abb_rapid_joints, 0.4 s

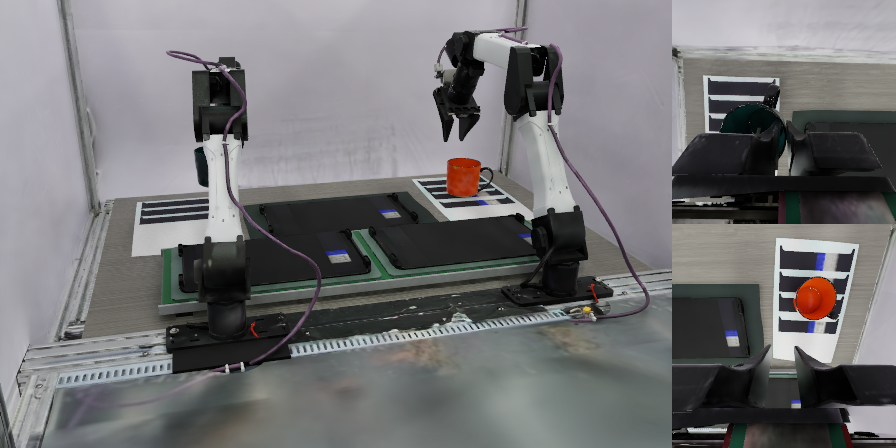R joints 1 121 125 -63 1 1, 496 -298 188, 52 1 -86, 0 -100 -1, 37. L joints -7 131 125 -38 -6 -6, 592 247 152, 72 1 -69, 2 -100 1, 8. Camera -914 343 565, 90 -22 -38, -24 -97 0
T_ROB_R: MoveAbsJ [0.8,121.3,125.2,-62.7,0.5,0.9], vmax, fine, tool0;
T_ROB_R: g_MoveTo 36.9;
T_ROB_L: MoveAbsJ [-6.7,131.3,124.9,-38.0,-5.6,-6.1], vmax, fine, tool0;
T_ROB_L: g_MoveTo 7.9;

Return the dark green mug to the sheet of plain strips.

T_ROB_R: g_MoveTo 37.6;
T_ROB_L: MoveAbsJ [-0.7,142.9,143.5,-41.5,-0.7,-0.4], vmax, fine, tool0;
T_ROB_L: g_MoveTo 0.0;
